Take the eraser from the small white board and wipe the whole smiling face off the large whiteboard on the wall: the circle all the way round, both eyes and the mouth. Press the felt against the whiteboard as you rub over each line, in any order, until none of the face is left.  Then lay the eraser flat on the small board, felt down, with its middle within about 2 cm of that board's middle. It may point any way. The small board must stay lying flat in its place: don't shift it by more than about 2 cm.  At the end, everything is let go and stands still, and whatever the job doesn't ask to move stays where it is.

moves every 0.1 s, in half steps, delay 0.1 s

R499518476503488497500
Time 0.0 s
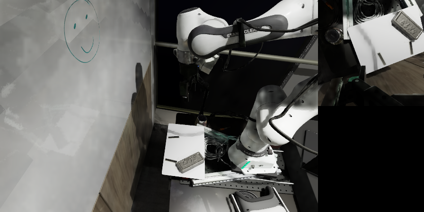C549 R532656395511597477455485412088e629561357

R497534450503476494500
R496538446503474494500
R493546440506470495500
R493550438506466495500
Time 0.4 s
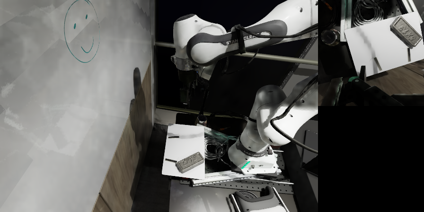C549 R532660388516597479462486409088e628561357

R493552438506464495500
R494556435507462493500
R494558435507462493500
R493556440507464493500
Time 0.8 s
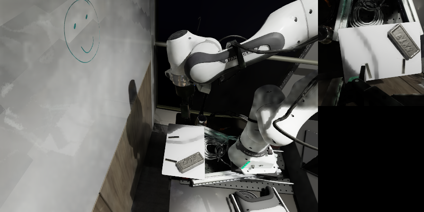C549 R532667378522596485478490403088e625560358

R493558440507462493500
R492560439507460493500
R492558442506462495500
R492562442507462493500
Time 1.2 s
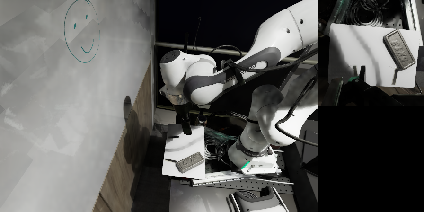C549 R531676367528596492496493400088e620559359

R492566442506462492500
R490564446506462492500
R490570449506462492500
R490570454506462492500
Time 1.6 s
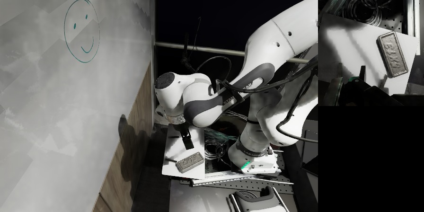C549 R531685357533594500514496401088e611557359

R491566459504466493500
R490550469504472496500
R489544480504476496500
R486536488503480497500
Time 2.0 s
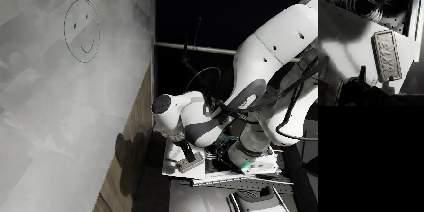C549 R531694351535593508528497404088e601557358

R486532491503482497500
R485528492503484497500
R485524492501486499500
R485520492501486499500
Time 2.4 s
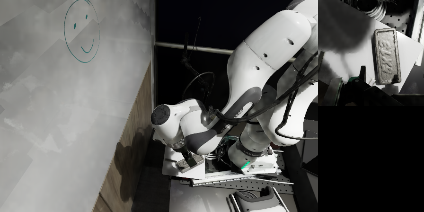C549 R531699349536592512535498407088e595557357

R486518494501488499500
R486516494501488499500
R486516494501488499500
R485510495501492499500
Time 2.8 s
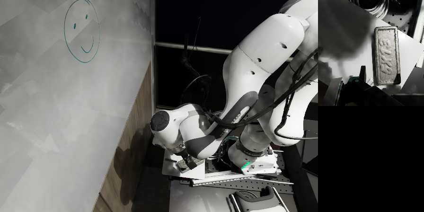C549 R531702348537592514540498408088e592558357

R486506497500494500500
R484502498
R486500500
R486498500
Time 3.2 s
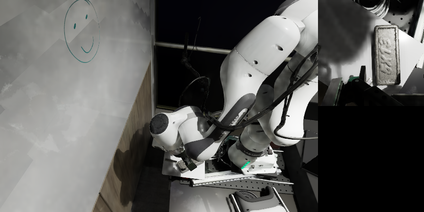C549 R531704348537592515541498409088e590558356

R487498501
R489500500
R494500500
hold
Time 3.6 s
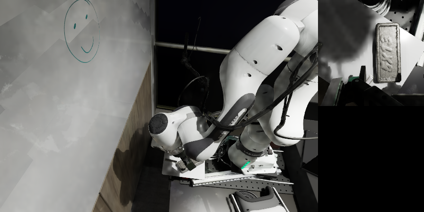C549 R530703348536592515542498409088e589558356

hold
hold
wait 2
R513526505
R524548508500498500500
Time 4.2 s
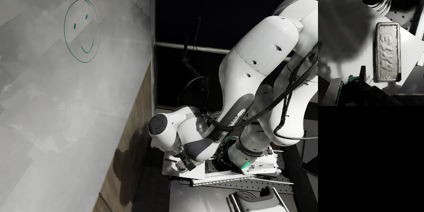C549 R529704348536592515543498410088e588558356

R527550508
R534554510
R532550511
R528544512
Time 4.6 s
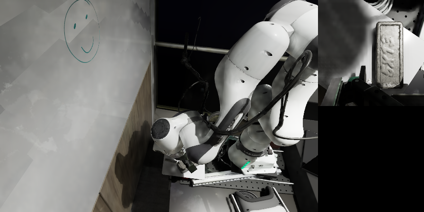C549 R532710348536592516545498411088e584559356

R525536512
R522530512
R519526512503506500500
R518522513503506500500
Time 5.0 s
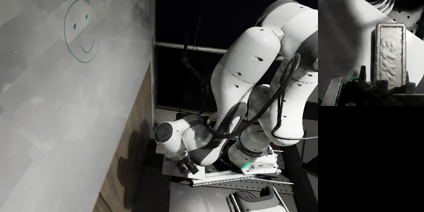C549 R534716348537592516546497411088e580560356

R517520512503506500500
R517520512501506501500
R517518512501506501500
R517514512501506501500
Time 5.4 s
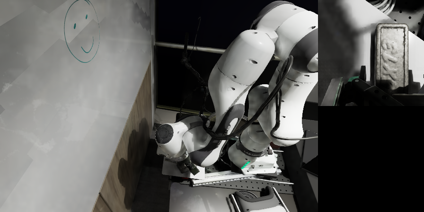C549 R536718349537592515546496411088e578561356

R514510512504506502500
R512506510504506502460
R510504510504506502460
R508504509501506501460
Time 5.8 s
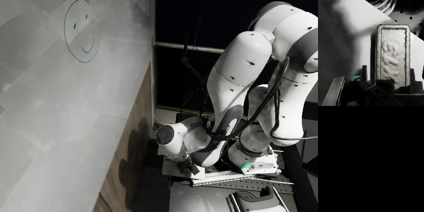C549 R536720349537592516546497411079e577561356

R508502509501506501460
R510502507501506501460
R510502507501506501460
R508500506501504501460
